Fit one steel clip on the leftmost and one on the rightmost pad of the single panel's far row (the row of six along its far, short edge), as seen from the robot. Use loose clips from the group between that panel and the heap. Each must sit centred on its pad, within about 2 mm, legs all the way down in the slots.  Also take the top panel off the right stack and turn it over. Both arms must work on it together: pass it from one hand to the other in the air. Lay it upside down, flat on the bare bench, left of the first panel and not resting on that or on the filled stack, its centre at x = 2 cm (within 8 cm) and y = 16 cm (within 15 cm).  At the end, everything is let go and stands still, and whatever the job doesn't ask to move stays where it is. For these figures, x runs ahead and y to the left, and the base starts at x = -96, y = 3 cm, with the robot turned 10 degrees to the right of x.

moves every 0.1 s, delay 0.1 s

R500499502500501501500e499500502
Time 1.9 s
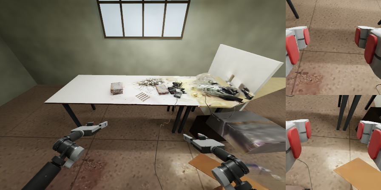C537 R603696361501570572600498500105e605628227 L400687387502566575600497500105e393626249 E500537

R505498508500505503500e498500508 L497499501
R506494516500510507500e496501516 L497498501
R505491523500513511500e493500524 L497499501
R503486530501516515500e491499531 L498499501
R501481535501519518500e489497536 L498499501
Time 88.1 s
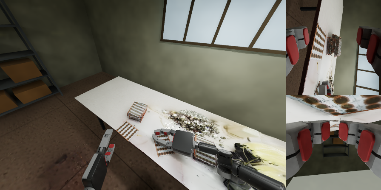C538 R521672351414529543454497411021e630619254 L448655334504525597503403525106e408616188 E500537

R500503500
R500502500
R500502500
hold
R500502500
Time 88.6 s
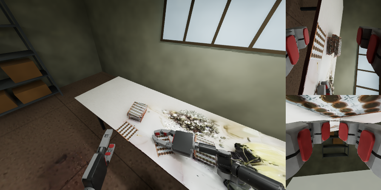C538 R521673351414529543455497411021e629619255 L448655334504525597503403525106e408616188 E500537

R500502500
R500502500
hold
hold
hold
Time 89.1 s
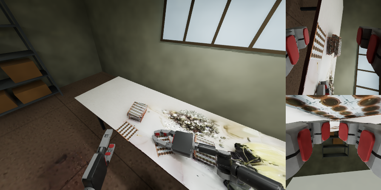C538 R521674351414529543455497411021e629620255 L448655334504525597503403525106e408616188 E500537

hold
R500500501
R501500501
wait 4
R500501500
R500502500
hold
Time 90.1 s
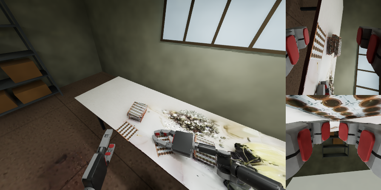C538 R521674351414529543455497411021e628619255 L448655334504525597503403525106e408616188 E500537

hold
R500500500500500499507
R500499500500500500507
R500498501500500500509
R500498500500500500506
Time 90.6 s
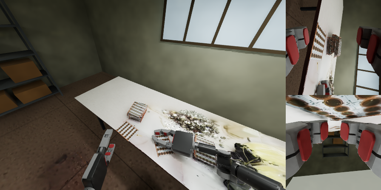C538 R522674351414529543454497411031e629619255 L448655334504525597503403525106e408616188 E500537

R500497500
R500497500
R500494500
R500492500
R502490499497500493476
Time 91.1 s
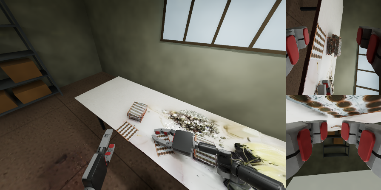C538 R522672352414529543454497411034e630618255 L448655334504525597503403525106e408616188 E500537

R504488498494500487477
R503490498497499492500
R501496499500499498505
hold
hold
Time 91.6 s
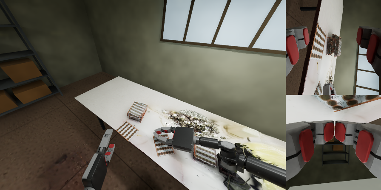C538 R523668352418540541454497411010e639611260 L448655334504525597503403525106e408616188 E500537

hold
hold
R500504499
R500508499
R500508499
R500506499
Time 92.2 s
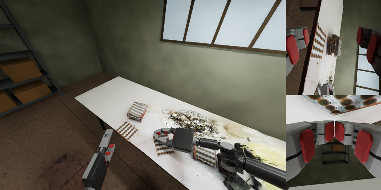C538 R522671351418540541454497411011e638612259 L448655334504525597503403525106e408616188 E500537

R500505499
R500505500
R499504500
R500502500
R500501500
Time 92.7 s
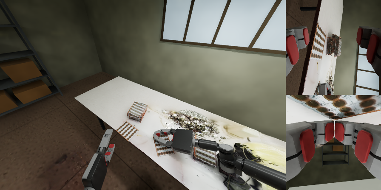C538 R522673350418540541454497411011e637613259 L448655334504525597503403525106e408616188 E500537

R500502500
R500498500
R500493500
R500489500
R500486500
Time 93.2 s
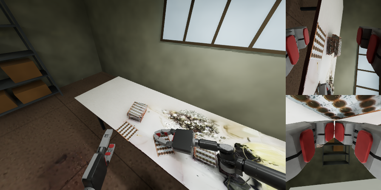C538 R523673351418540541454496411011e637613259 L448655334504525597503403525106e408616188 E500537

R500491500
R500497500
hold
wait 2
R500503499
R501507498
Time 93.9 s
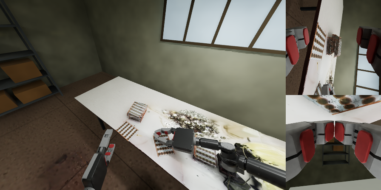C538 R523670350418540541454497411011e639612259 L448655334504525597503403525106e408616188 E500537

R501507498
R501505499
R500504500
R500505500
R500504500
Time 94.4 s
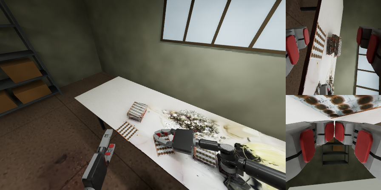C538 R523672350418540541454497411011e638613258 L448655334504525597503403525106e408616188 E500537

R499502500
R499502501
R499502501
R500497501
R500493500
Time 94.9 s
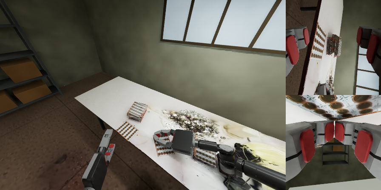C538 R522674350418540541454497411011e637613258 L448655334504525597503403525106e408616188 E500537

R501490499
R501487499
R501491500
R500496500
R500499500
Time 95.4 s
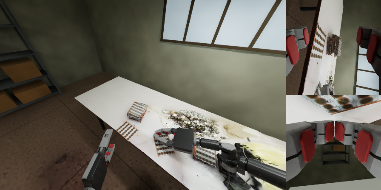C538 R523670350418540541454496411010e639611259 L448655334504525597503403525106e408616188 E500537

hold
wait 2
R500503502
R500507503
R500508504
R500507503
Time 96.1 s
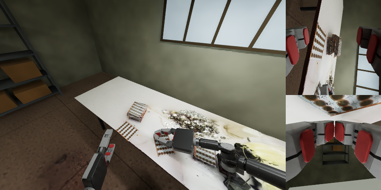C538 R523671350418540541454497411011e638612259 L448655334504525597503403525106e408616188 E500537

R500505502
R500505501
R500504500
R499503500
R498502501
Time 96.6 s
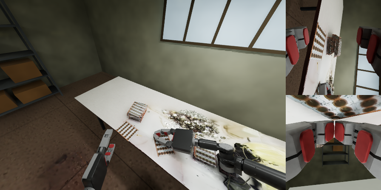C538 R523674351418540541454497411011e636613259 L448655334504525597503403525106e408616188 E500537

R499501501
R499497500
R500493500
R502490500
R502487499
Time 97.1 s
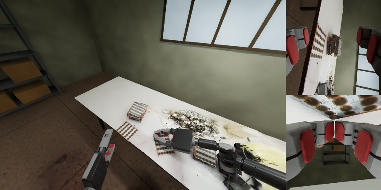C538 R523673351418540541454496411010e637613259 L448655334504525597503403525106e408616188 E500537

R502491499
R501497500
hold
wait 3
R497500499500501500500e499502498
R488500500501503501500e493509493
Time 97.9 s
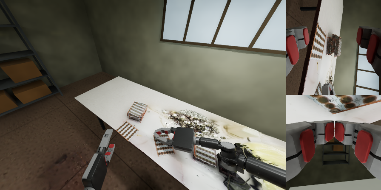C538 R523670352418540541453497412010e638612259 L448655334504525597503403525106e408616188 E500537

R477498500503505502500e483518487
R471495502503508503500e475525479
R470491506503512505500e467529472
R478485513504517506500e460529464
R492482518503521506500e455526457
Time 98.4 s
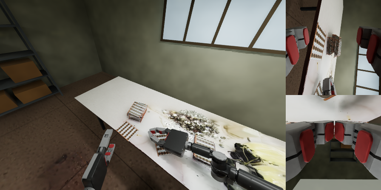C538 R512667354425534556440499420011e626622249 L448655334504525597503403525106e408616188 E500537

R513482523501526505500e452520454
R537486525499530503500e450513452
R559494520496533502500e448506452
R578503512493534501500e449499455
R589511500491533500500e453493460
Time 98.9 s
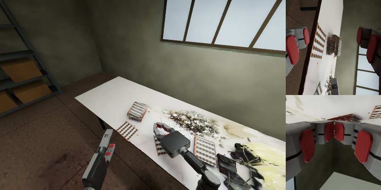C538 R530661366462532587408495462011e601630226 L448655334504525597503403525106e408616188 E500537

R590518488490531499500e459489466
R580520479491526498500e466488473
R562516478492519498500e475490481
R537510484495511498500e485493490
R514504494498505499500e494497496
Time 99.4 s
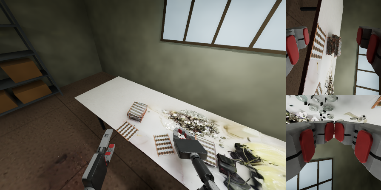C538 R570670359505546589400497508011e584625211 L448655334504525597503403525106e408616188 E500537

R503501499
hold
hold
hold
R498506499
R497511498
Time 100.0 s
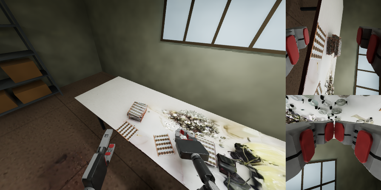C538 R573670358508547588401497511011e583625210 L448655334504525597503403525106e408616188 E500537

R498509498e514504503
R500504500e516505504
R499502501
R500503500
R500503500
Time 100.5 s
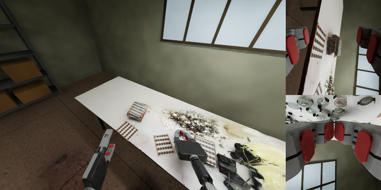C538 R572674358508547588401497511011e587626212 L448655334504525597503403525106e408616188 E500537

R500502500
R500503500e510502502
R494502502500495500500e518503503
R488500504500489500500
R492500503500492500500
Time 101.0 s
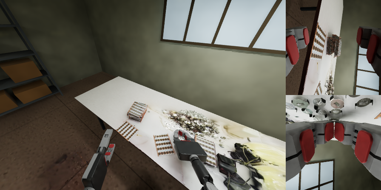C538 R570674359503547588400497506011e591627213 L448655334504525597503403525106e408616188 E500537

R493500503500493500500
R488500504500490500500
R492500503500493500500
R492500502500493500500
R488500503500490500500
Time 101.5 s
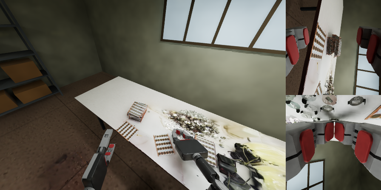C538 R565674360491547588400497491011e601628216 L448655334504525597503403525106e408616188 E500537

R491500502500491500500
R491500502500491500500
R488500503500490500500
R490500503500492499500
R490500503501491499500
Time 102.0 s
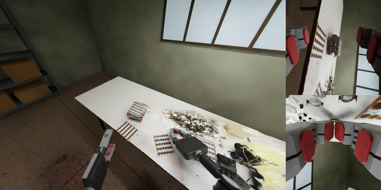C538 R559674362476547585403496474010e615628222 L448655334504525597503403525106e408616188 E500537

R488499503501489500500
R492500502500492500500
R492500503500492499500
R487500503500490499500
R491500503500491500500
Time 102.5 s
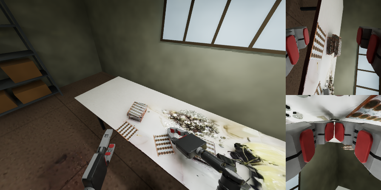C538 R553674363461546580409496458010e626625230 L448655334504525597503403525106e408616188 E500537

R491500503500491500500
R489501503500490499500
R492500503500492499500
R491500503500492500500
R488500503500490500500
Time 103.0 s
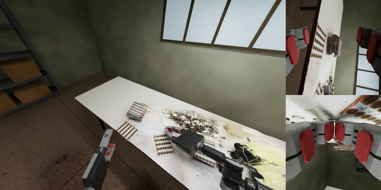C538 R547674364449546572418497444010e636619241 L448655334504525597503403525106e408616188 E500537

R492501503500491499500
R493500504500492499500
R491500503500492500500
R492501503500492500500
R495501502500494500500
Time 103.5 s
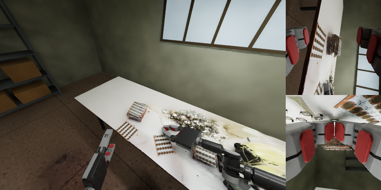C538 R541674365437546563428496431010e641613253 L448655334504525597503403525106e408616188 E500537

R495500502500495499500
R493500502500494499500
R493500502500494500500
R495500503500495500500
R495500502500496500500
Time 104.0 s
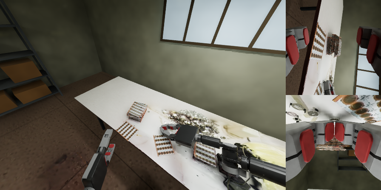C538 R537674366431546556436497423010e642608261 L448655334504525597503403525106e408616188 E500537

R497500502500497500500
R499496501
R500492500
R501489500
R501487500
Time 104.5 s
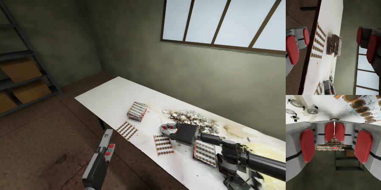C538 R537673366430547553438497421010e643605264 L448655334504525597503403525106e408616188 E500537

R501492500
R500498500
hold
hold
R500501500504500505532
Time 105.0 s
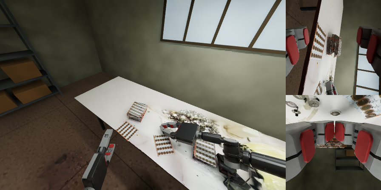C538 R537671366430547553438497421010e644604264 L448655334504525597503403525106e408616188 E500537

R500503499508499509532
R502507498504500507512
R501505499503501507500
R500503500506500508500
R501505500505500508500
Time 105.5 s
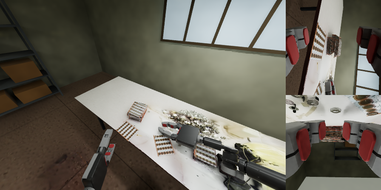C538 R537670366423531556440498420042e637614257 L448655334504525597503403525106e408616188 E500537

R500503501502500504500
R500503501
R500502500
R500502500
R500502500
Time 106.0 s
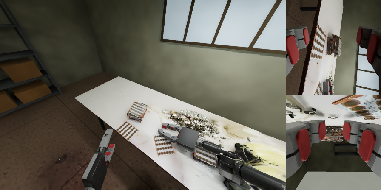C538 R537673366422526557441497420042e632617255 L448655334504525597503403525106e408616188 E500537

R500502500
hold
R500502500
R500503500
R500502500
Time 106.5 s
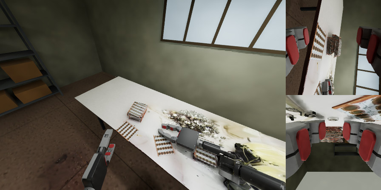C538 R537674366422526557441497420042e632618256 L448655334504525597503403525106e408616188 E500537

R500502500
hold
hold
hold
hold
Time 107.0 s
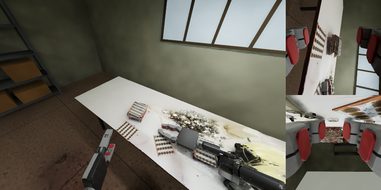C538 R537674366422526557441497420042e631618256 L448655334504525597503403525106e408616188 E500537

hold
R501500501500500500495
R502500501500500500495
R502500500
hold
R501500501500500500494
hold
